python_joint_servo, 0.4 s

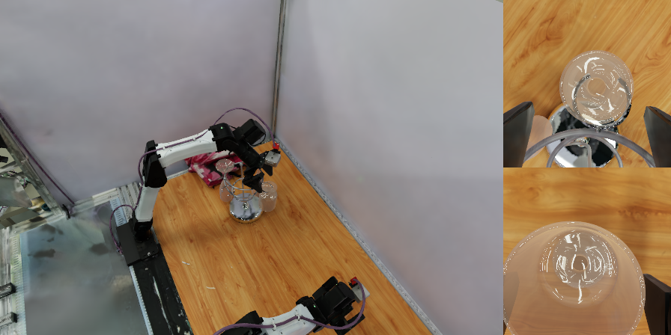R joints 2 111 72 -6 0 -1, 491 -287 70, 70 3 -72, 4 -100 0, 92. L joints -8 113 118 -56 31 34, 470 164 259, 46 -60 -66, -80 -60 -1, 81. Camera 88 -442 1174, 31 57 -76, 88 -47 0
right.servo_j([0.030, 1.944, 1.261, -0.100, -0.005, -0.014])
right.gripper.move(0.092)
left.servo_j([-0.148, 1.967, 2.055, -0.973, 0.549, 0.598])
left.gripper.move(0.081)

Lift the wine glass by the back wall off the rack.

right.servo_j([0.030, 1.840, 1.365, -0.225, -0.006, -0.013])
right.gripper.move(0.093)
left.servo_j([-0.186, 1.998, 2.021, -0.881, 0.537, 0.545])
